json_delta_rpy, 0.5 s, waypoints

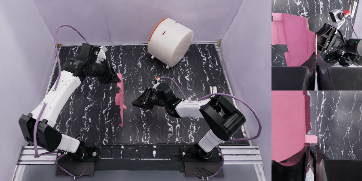R 246 22 103, 39 82 -42, 0 -46 -89, 10. L 287 103 261, 42 -57 -70, 2 -77 64, 1. Camera -194 11 966, 51 1 -86, 0 -100 -1

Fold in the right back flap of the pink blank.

{"right": {"position": {"x": -11.8, "y": 28.8, "z": -33.1}, "rotation": {"roll": 4.6, "pitch": 0.4, "yaw": -0.8}}, "left": {"grip": 0.00}}
